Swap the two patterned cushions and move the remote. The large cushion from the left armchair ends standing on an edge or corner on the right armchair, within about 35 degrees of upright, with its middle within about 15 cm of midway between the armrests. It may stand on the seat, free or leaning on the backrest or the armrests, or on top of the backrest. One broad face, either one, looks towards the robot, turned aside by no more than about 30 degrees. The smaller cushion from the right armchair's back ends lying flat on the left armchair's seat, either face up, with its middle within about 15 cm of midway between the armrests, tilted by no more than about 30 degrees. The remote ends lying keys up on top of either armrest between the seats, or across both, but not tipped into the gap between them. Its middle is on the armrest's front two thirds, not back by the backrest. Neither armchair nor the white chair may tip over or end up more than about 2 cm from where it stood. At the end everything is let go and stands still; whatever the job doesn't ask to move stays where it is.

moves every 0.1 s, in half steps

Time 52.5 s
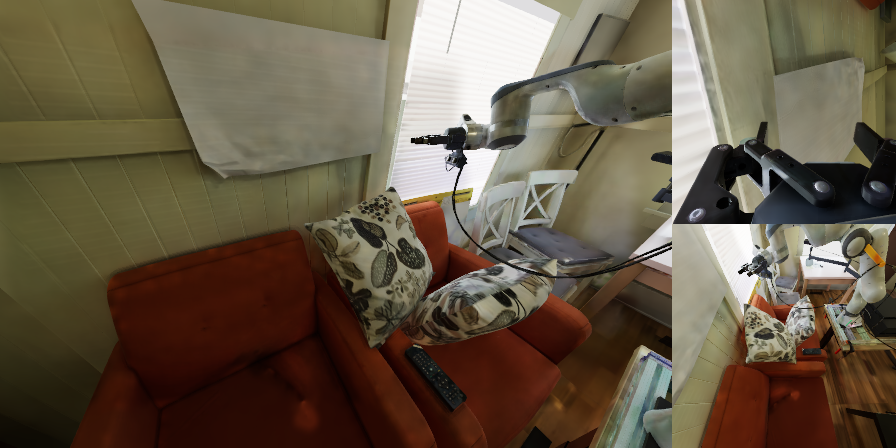C531 R569532461402513514484486402087e657499337

R513472493501508507500
R510476494501508507500
R508482493499506506500
R505490494
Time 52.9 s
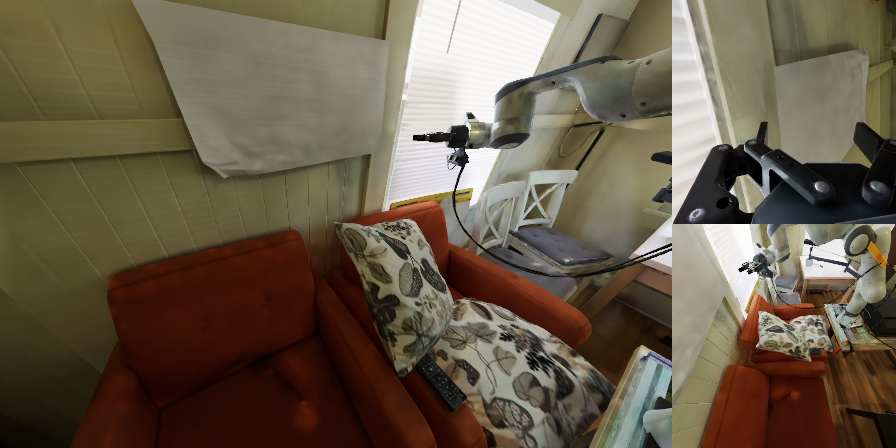C531 R570529461402510517481486403087e657496335

R503496495
hold
hold
R498502504
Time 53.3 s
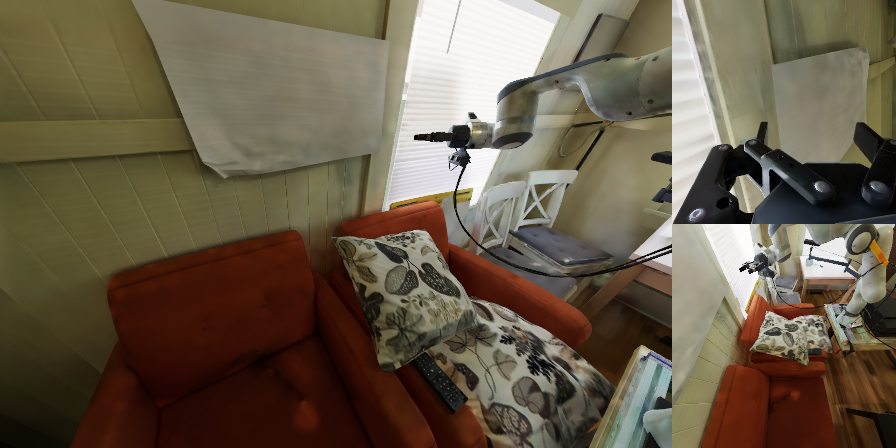C531 R571528460402509518481485403087e658495334

R497500505
R499500506
R499500506
R499500506
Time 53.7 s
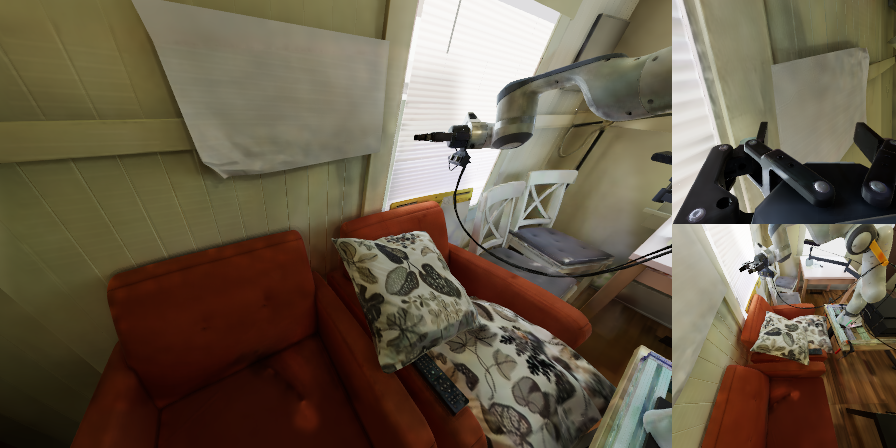C531 R571528460402509518481485403087e658495334

R499500506
R499500506
R499500506
R497500505
R498500504
R498502504
R498502504
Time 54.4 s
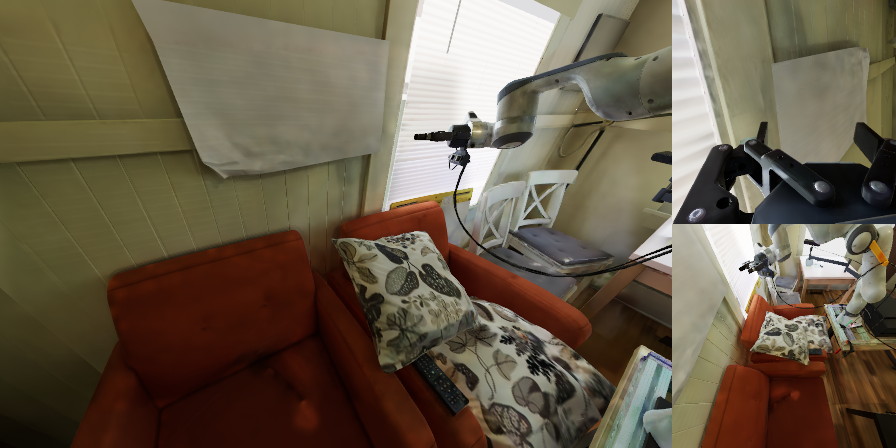C531 R571528460402509518481486403087e658495334

R498504504
R498504504
hold
hold
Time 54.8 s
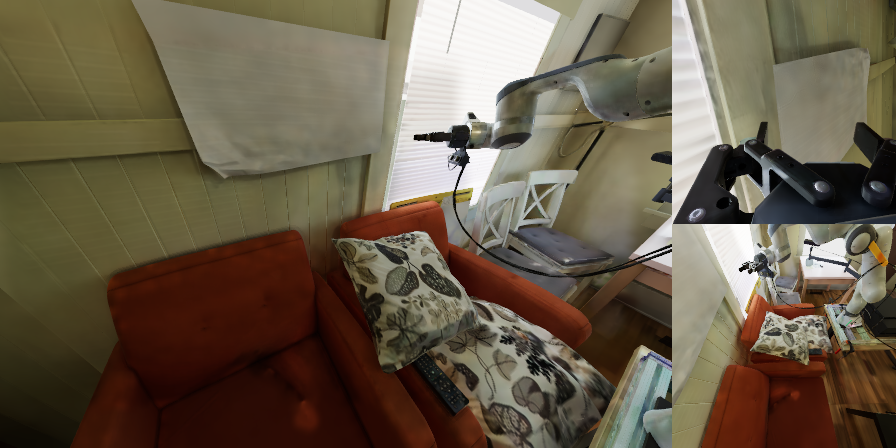C531 R570529460402509518481486403087e657496334

hold
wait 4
R500504478497502494500
R501508460492504489500
R501518421486510479500
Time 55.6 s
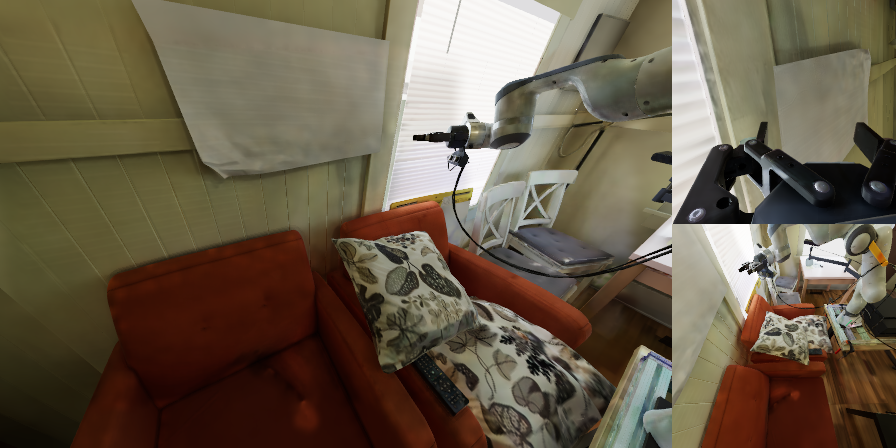C531 R570529460402511519480485403087e657494333

R502524384482514470500
R509530333475518457500
R515534295470520450500
R521536270469520448500
